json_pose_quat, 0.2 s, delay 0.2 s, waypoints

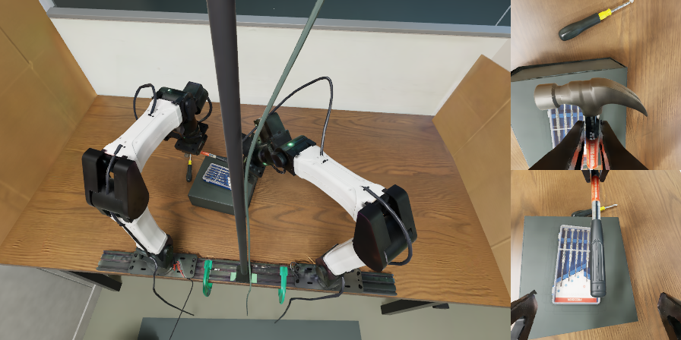R 280 35 212, 32 63 -71, 95 -26 19, 90. L 323 180 192, 20 0 -98, 95 -25 19, 9. Camera -183 -36 847, 56 3 -83, 8 -100 1
{"right": {"position": [0.280, 0.035, 0.212], "rotation": [0.155, -0.714, -0.587, -0.349], "gripper": 0.090}, "left": {"position": [0.323, 0.180, 0.192], "rotation": [0.060, 0.788, 0.608, 0.078], "gripper": 0.009}}

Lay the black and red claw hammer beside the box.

{"right": {"position": [0.282, 0.041, 0.204], "rotation": [0.151, -0.712, -0.590, -0.349], "gripper": 0.050}, "left": {"position": [0.322, 0.180, 0.191], "rotation": [0.063, 0.787, 0.610, 0.073], "gripper": 0.000}}
